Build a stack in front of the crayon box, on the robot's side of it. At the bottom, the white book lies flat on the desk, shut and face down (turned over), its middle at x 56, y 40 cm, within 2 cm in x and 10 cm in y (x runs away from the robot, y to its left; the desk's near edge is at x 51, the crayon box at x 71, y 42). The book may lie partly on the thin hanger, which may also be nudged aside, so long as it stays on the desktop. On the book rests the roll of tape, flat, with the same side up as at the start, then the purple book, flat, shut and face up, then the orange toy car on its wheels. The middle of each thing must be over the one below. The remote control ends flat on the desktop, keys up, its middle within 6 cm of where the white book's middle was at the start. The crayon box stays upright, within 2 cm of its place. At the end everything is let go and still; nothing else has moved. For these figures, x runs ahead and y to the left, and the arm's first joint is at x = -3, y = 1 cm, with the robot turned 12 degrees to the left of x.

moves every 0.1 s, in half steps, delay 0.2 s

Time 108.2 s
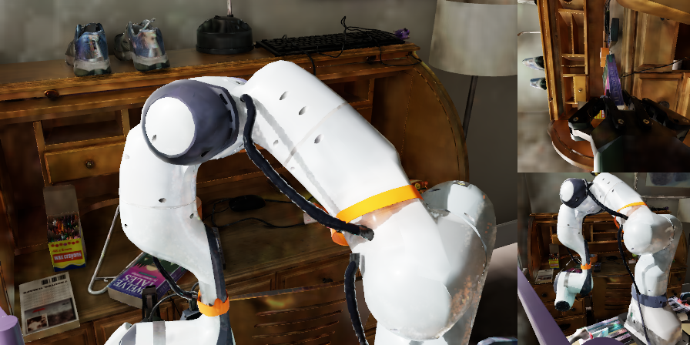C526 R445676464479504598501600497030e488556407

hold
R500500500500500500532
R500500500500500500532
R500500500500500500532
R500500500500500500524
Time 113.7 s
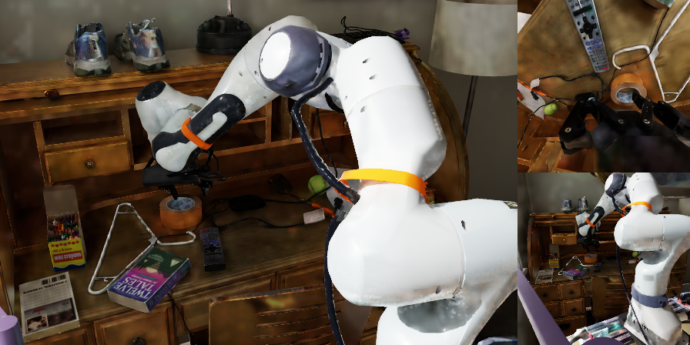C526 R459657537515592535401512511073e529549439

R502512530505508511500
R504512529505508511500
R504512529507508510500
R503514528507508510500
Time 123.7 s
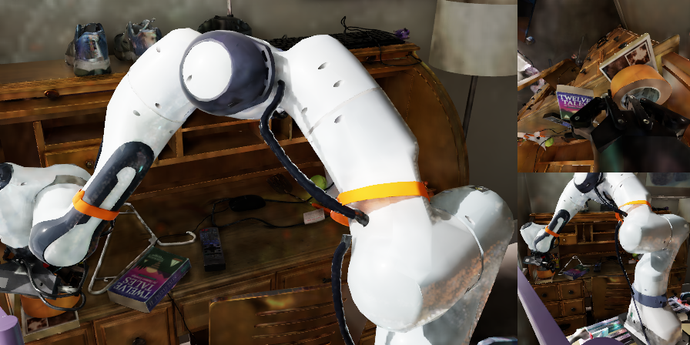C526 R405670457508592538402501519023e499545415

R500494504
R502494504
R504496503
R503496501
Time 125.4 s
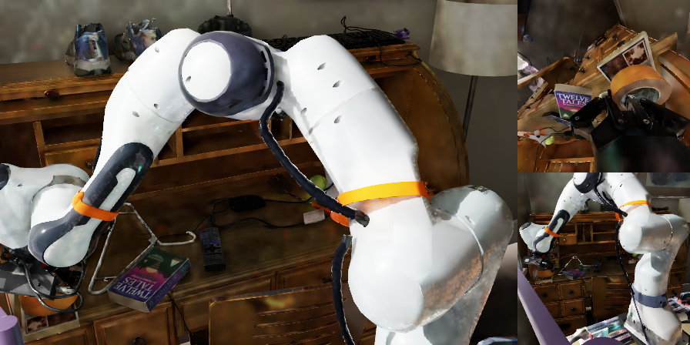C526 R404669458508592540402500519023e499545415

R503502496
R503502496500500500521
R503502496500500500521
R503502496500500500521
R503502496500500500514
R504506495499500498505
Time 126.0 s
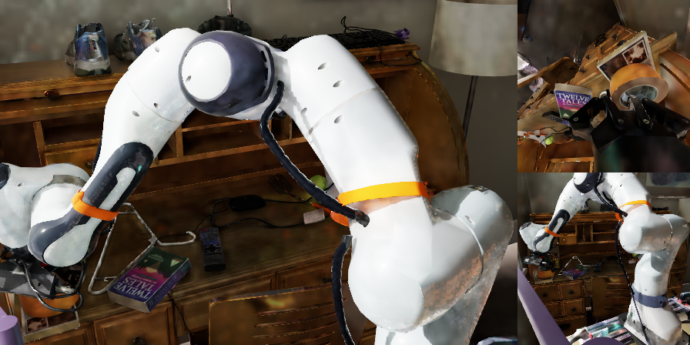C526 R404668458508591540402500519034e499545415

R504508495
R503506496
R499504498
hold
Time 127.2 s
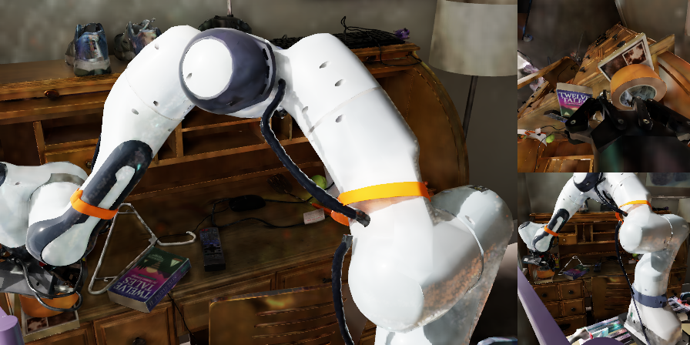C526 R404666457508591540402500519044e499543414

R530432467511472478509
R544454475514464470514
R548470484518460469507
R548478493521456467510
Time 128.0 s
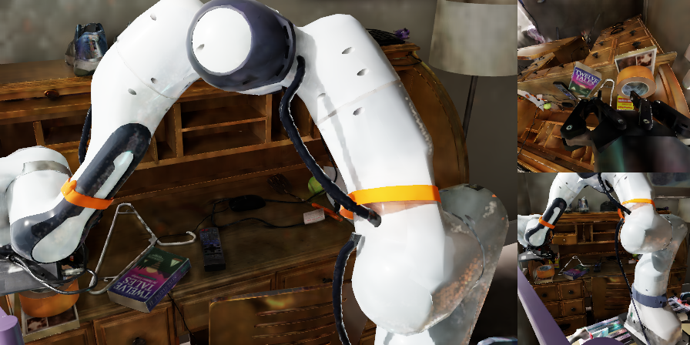C526 R410651450514581557403522492065e502533405

R544480498527456466500
R546484497527456466500
R545486495527456466500
R545492495527456466500
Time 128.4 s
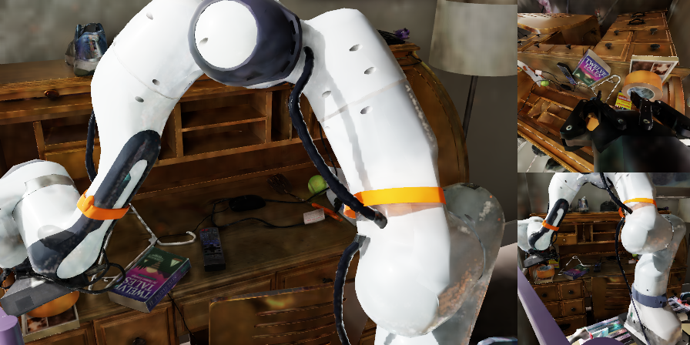C526 R415650450513570570411540477066e502530401

R545494495529458465500
R545500495529458465500
R544504493528460463500
R544510493530462462500
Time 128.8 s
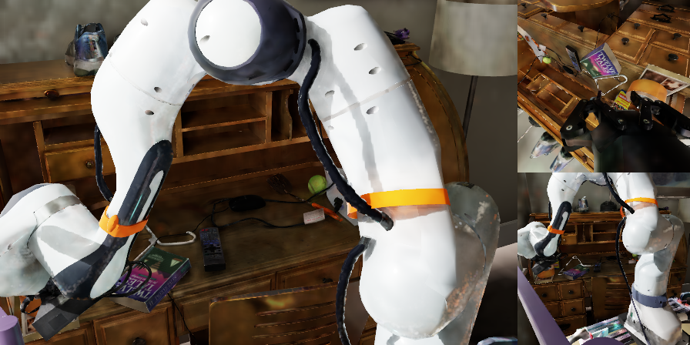C526 R422650449509557582425557468066e502528397

R544514493530462462500
R543522492530464462500
R540532491529466460500
R539546489530468458500
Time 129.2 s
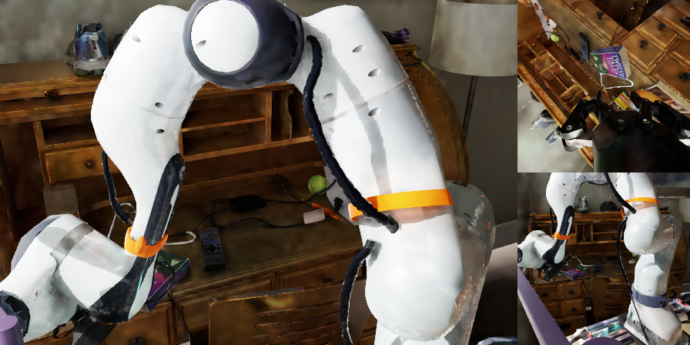C526 R429652448503542591442575468066e500529394

R537554488530468458500
R537564488531470455500
R537572488531472455500
R534574487529476456500
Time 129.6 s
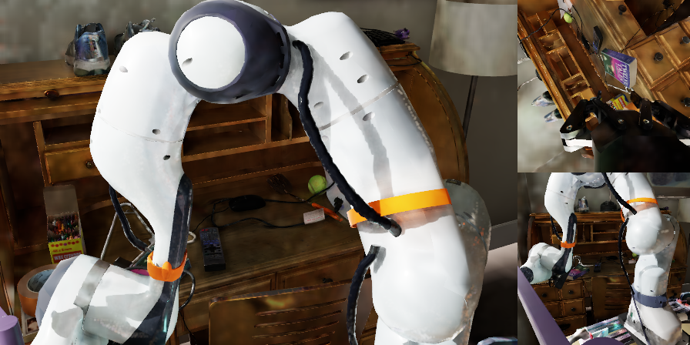C526 R436657447497526596462589474066e495534392

R528570488524478459500
R521564489519482463500
R510544493511488474500
R506538495510490479500
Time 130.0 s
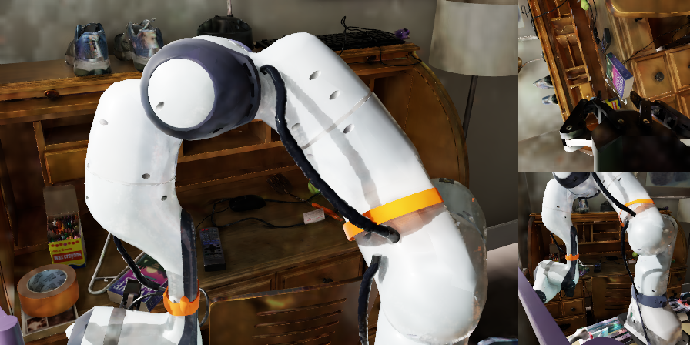C526 R443666446491513599482597485066e488542390

R503534496508490480500
R501534497508490480500
R502536495507492483500
R502536495505492484500
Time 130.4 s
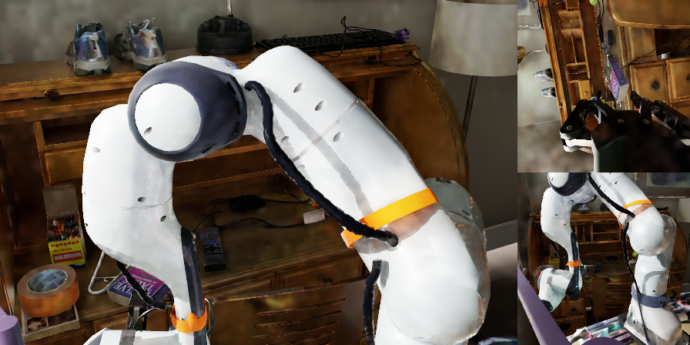C526 R445668446489509599489599489066e485546389

R499536494505492484500
R499534494505492484500
R497532495504494487500
R495528496503496487500
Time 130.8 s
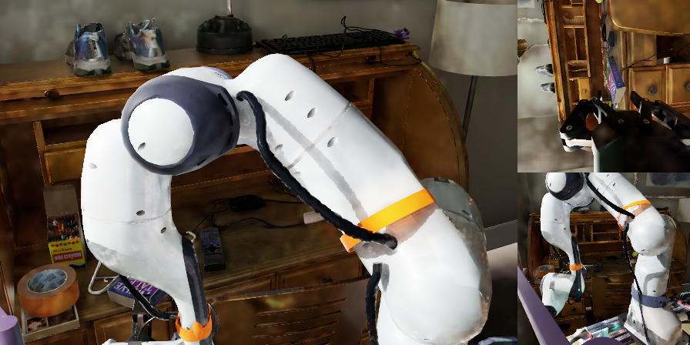C526 R447671445486506599495600493066e483549389

R492524497500496491500
R490522498499496494500
R490520498499498494500
R490518498499498494500
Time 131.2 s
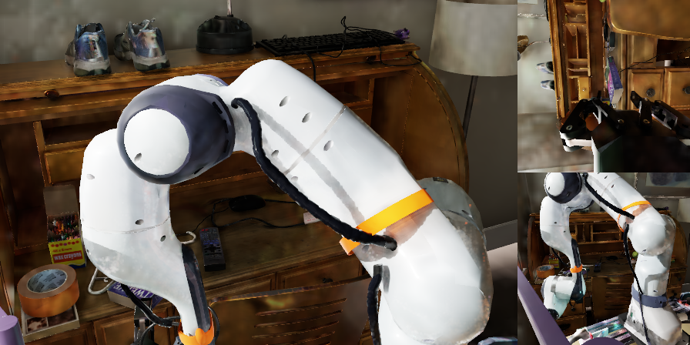C526 R447672445485505599498600495066e482552388

R491520496499498494500
R494518496
R496514497
R496508497
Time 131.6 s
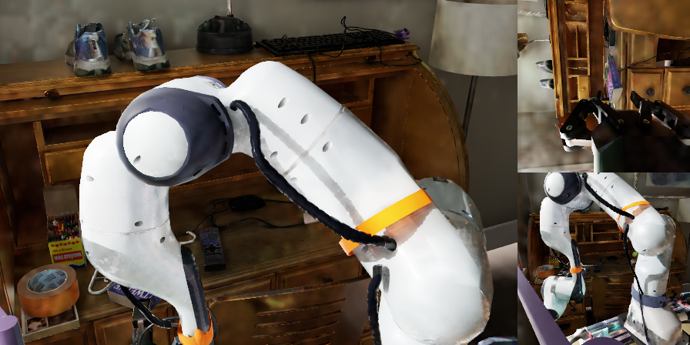C526 R446674445485505599500600495066e482553388

R497504499
hold
hold
hold
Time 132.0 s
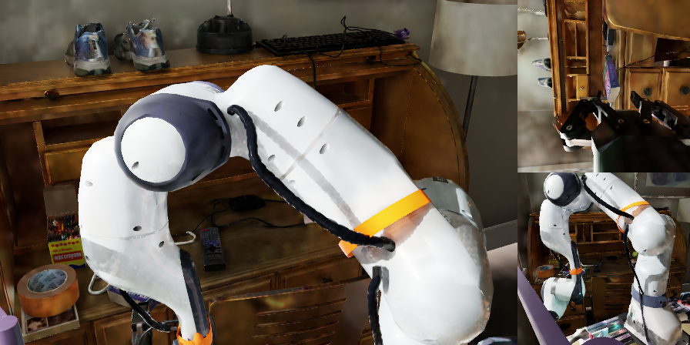C526 R446675445484505599501600495066e481554388

hold
R498502521
R493504544
R492506567
R492510581
R493514587
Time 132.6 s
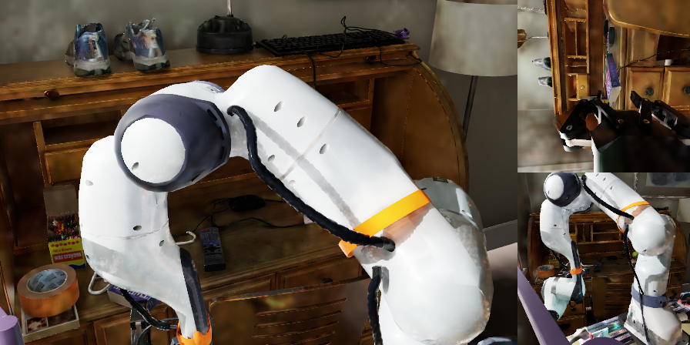C526 R445674448483504598501600496066e482554390

R492516585
R496516558
R499514534
R499512512
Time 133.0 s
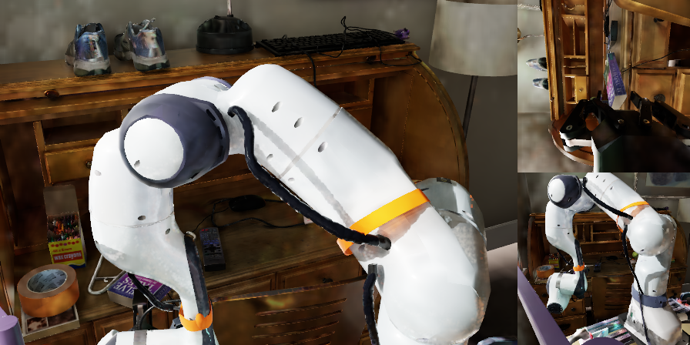C526 R443675459484504599501600496066e483554393

R499510503
R499508503
R499506503
R501504502498500501460
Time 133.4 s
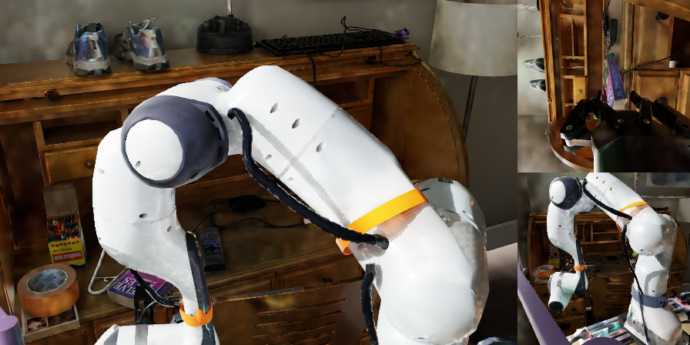C526 R443676462484505599501600495066e483555395

R502502504498500501460
R502500504498500501460
R502500504498500501460
R502498504500500500460
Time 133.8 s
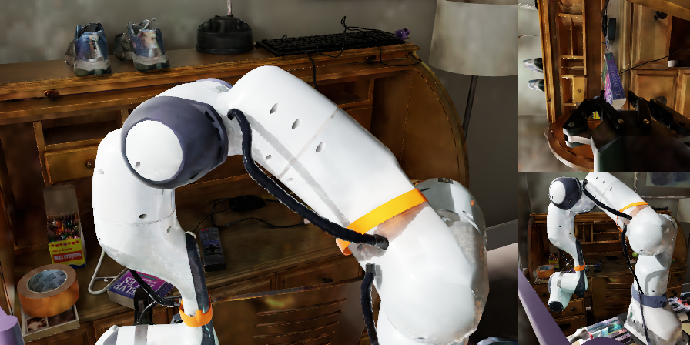C526 R443677461484506599501600495045e483555395

R501498502500500500465
R503498501500500500470
R503498501500500500470
R503498501500500500470
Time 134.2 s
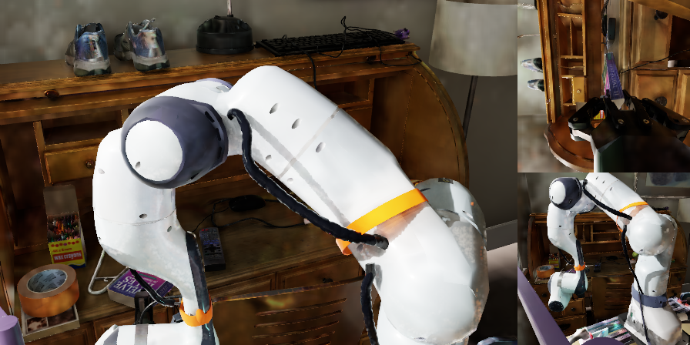C526 R443677462484506599501600494031e483555395

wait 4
R503470501500498500490
R503442501500496500490
R502416499500494500490
R501394497500492500490
R496382493500490500490
R493378490500488500490
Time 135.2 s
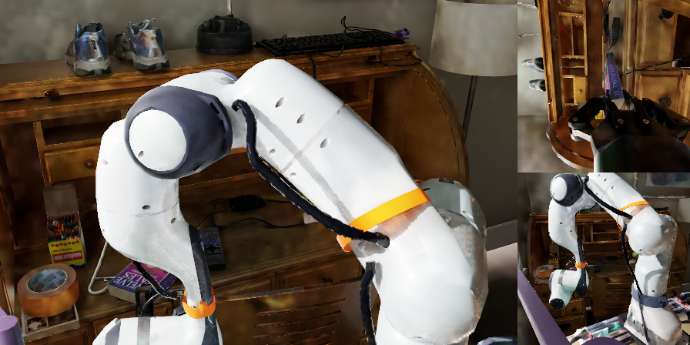C526 R443673463483506598501600494030e485551395

R475392481502480499490
R459404472502474499490
R441430463504470498490
R430450460504468500490
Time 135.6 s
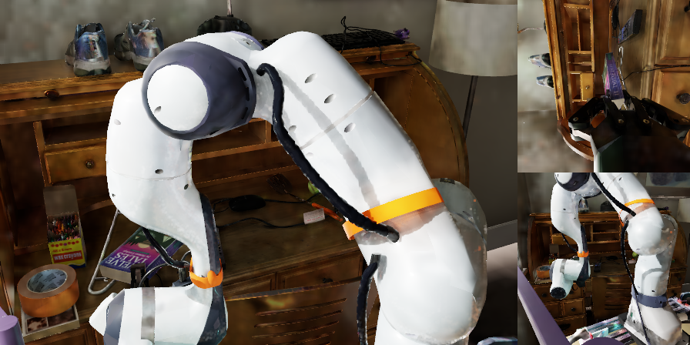C526 R439658462474507596501600493030e491539394

R421466455504466500490
R415474452504464500490
R412476451504464500490
R410474452505466502490
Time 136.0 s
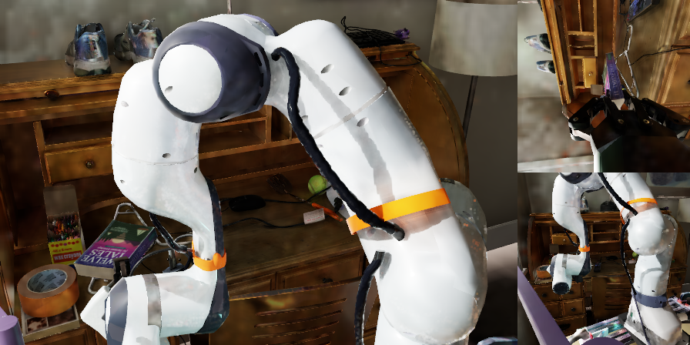C526 R429654457458507591502600494030e494535393

R406472454505466502490
R403472455505466502490
R425474469504476503490
R430480473504480503490
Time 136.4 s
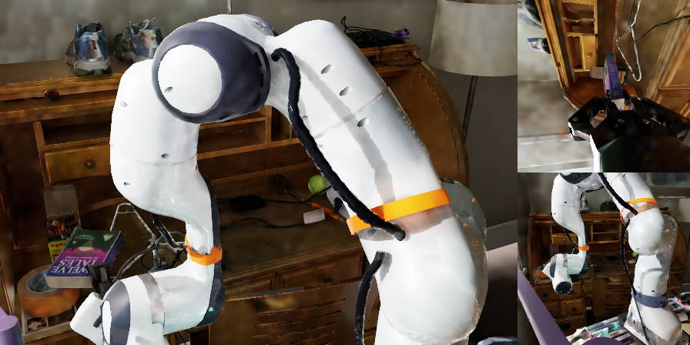C526 R419654451444506583503600494030e494535392

R434484473504480503490
R434488473505480502490
R449490479505486502490
R460502484504490503490
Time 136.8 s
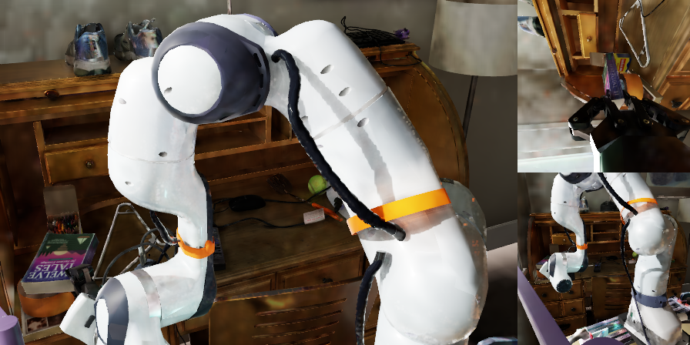C526 R410653447435506576504600495030e494535392

R469512489504494503490
R472518490504496503490e471528479
R473518491505496504490e469530475
R473516491503496505490
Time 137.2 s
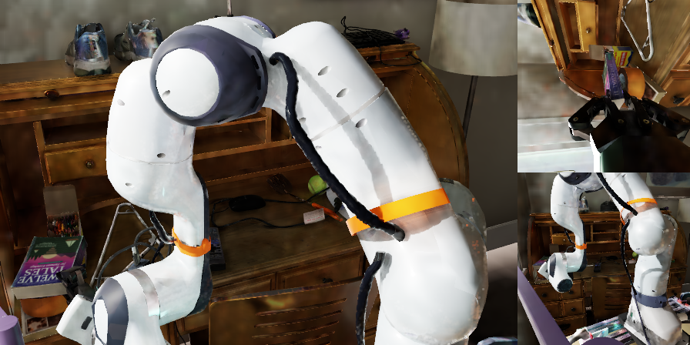C526 R407654446432507573504600495030e493536392

R475514490503498505490
R476512492501498506490
R477508494502498508490
R477502494502498508490
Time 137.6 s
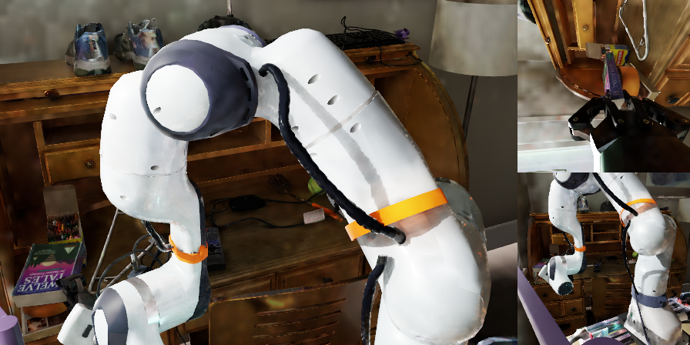C526 R406658445431507572506600496030e490539391

R477496494502498508490e485514479
R478492493502498508490e486512478
R480492492502498508490
R482492491501500506490
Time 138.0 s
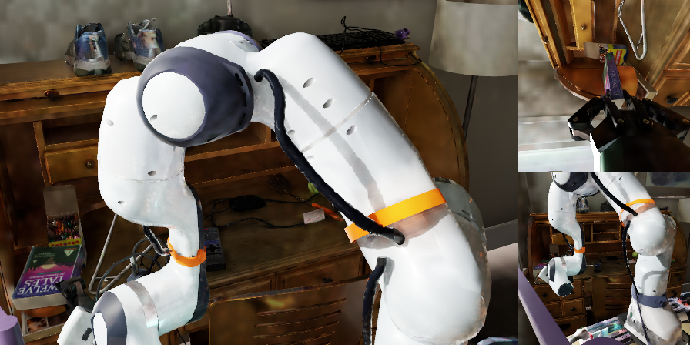C526 R406660445431507572506600496030e489540391

R482492491501500506490
R486492494503500505490
R492494497
R498496501
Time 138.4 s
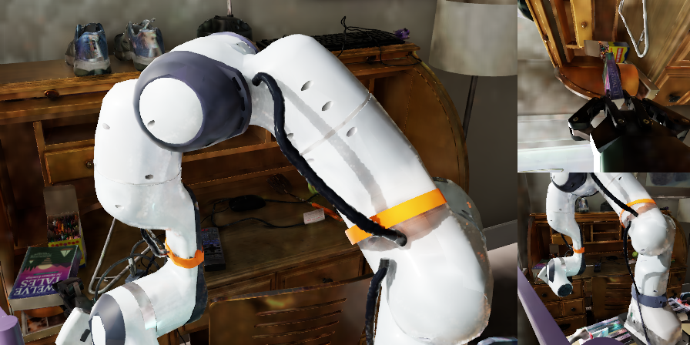C526 R404659444430505571504600496030e489541389

R503498505
R505498504
R504498503
hold
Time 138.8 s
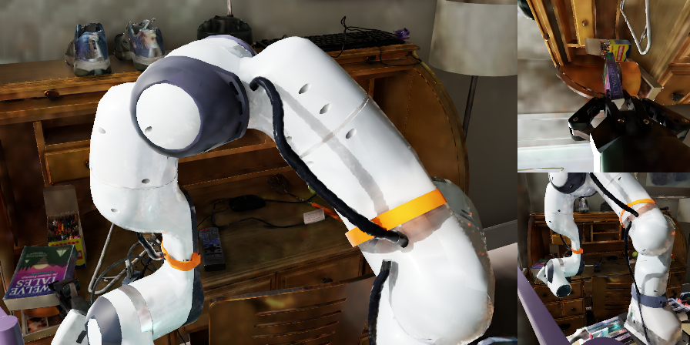C526 R403659444430504571503600497030e488541388

hold
hold
hold
R502500499500500500526
R502500499500500500526
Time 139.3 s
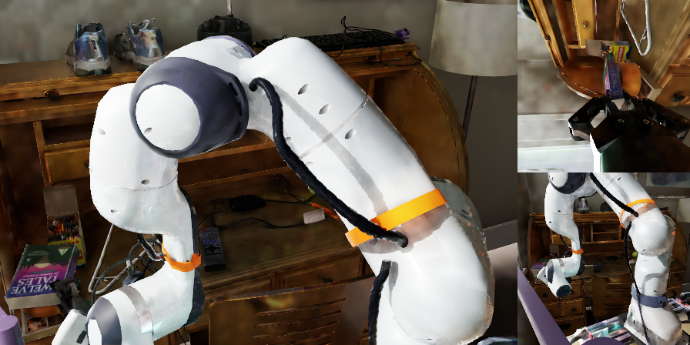C526 R404659445430504572503600497030e488542388

R502500499500500500526
R501502497497500499519
R503504496497500499510
R503504496
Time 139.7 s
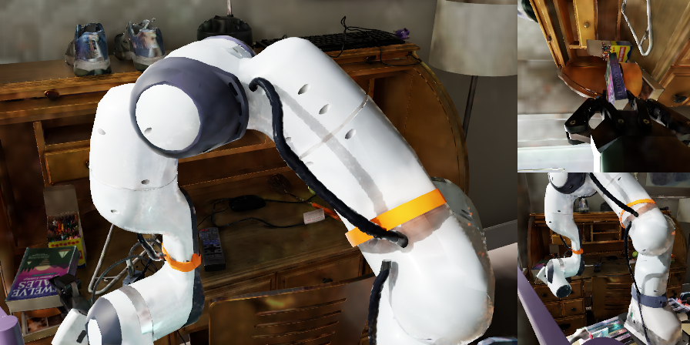C526 R403658445430503572502600498050e488542388

R503504496
R504504498
R504504498
R503504501
R503504501
R503504501
hold
R520500483
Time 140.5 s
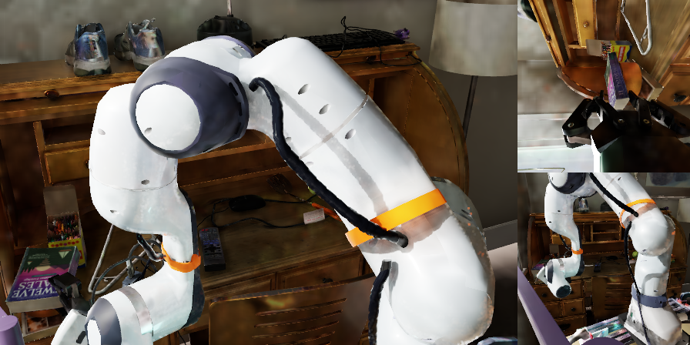C526 R403658444430503572502600497057e488542388

R538498465
R555490449501502497500
R564478440503504496500
R563454461503514489504
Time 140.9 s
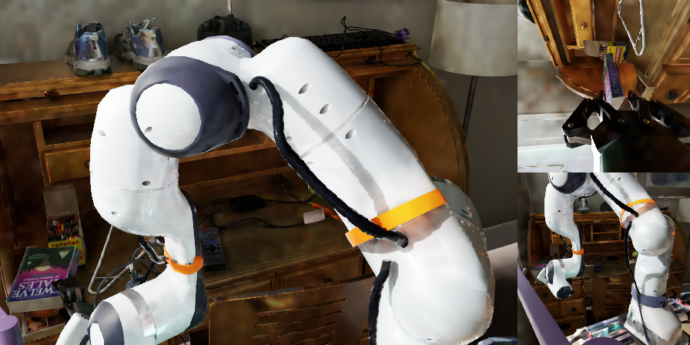C526 R407661441431506572504600495056e488540387

R560432485503522480500
R554416508504528473508
R548410523503532467500
R548410527501534463507
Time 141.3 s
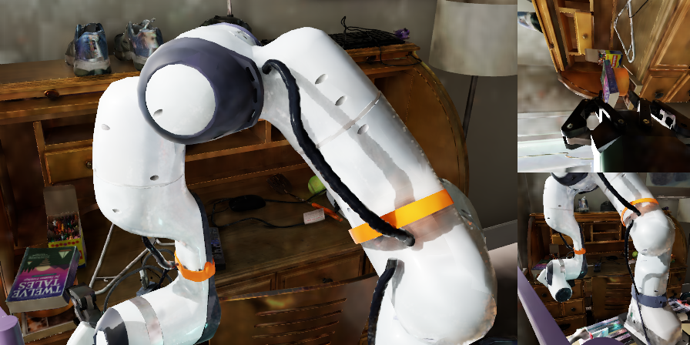C526 R416657437440511579510599494061e493534384

R549414529500534462500
R549418529500534462507
R550420531500534462500
R550424533500534462508
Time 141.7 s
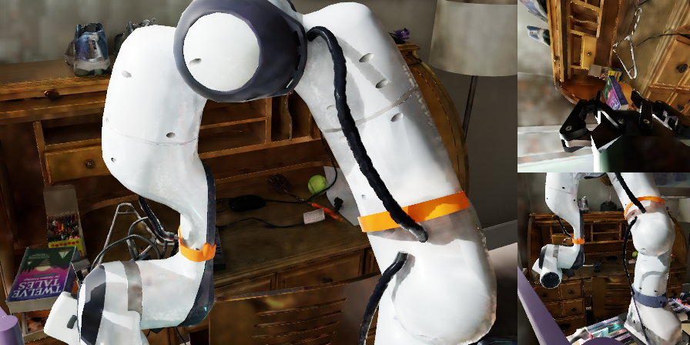C526 R423645441459520589526596490069e502524382

R548426532499534462500
R544426534499534462507
R541428535498534461500
R539426536498534461507
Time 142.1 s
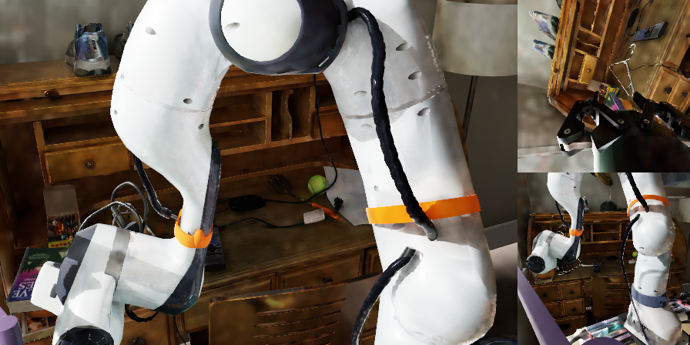C526 R432635445481526595540590483077e509517380

R540424538500536462500
R527444531501524472500
R513464520502514481500
R506480515503506489500
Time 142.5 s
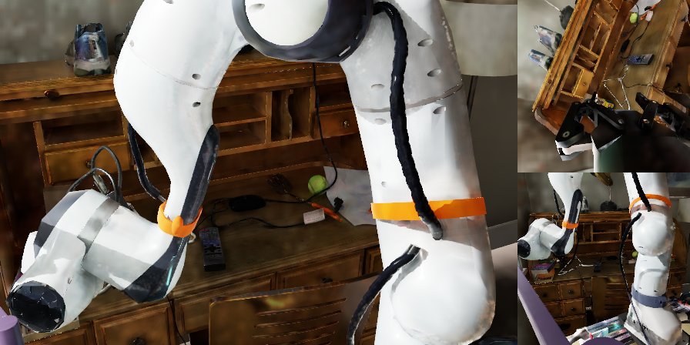C526 R438626449502530595550582473085e514515380

R504486512504504491500
R503488510505504493500
R500488509504502494500
R497492508
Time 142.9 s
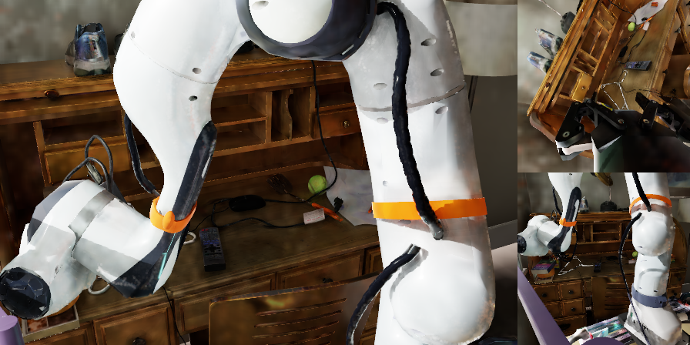C526 R438625450505530595552581472085e514514380

R496494506
R498498505
hold
hold
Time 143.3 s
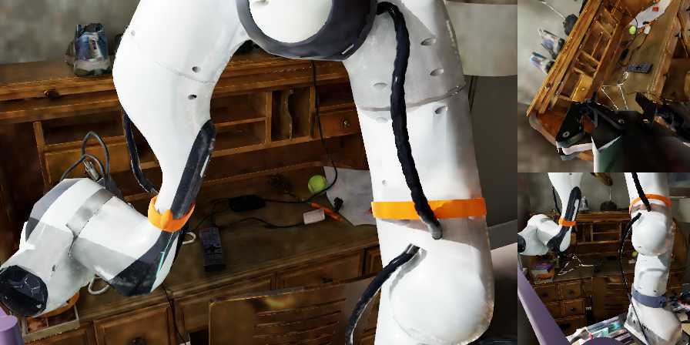C526 R438623451506529596554580473085e514514380

hold
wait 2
R503504505500502500500e495504503
R513510520495510498500e494506510
R530522545489520497500e491508522
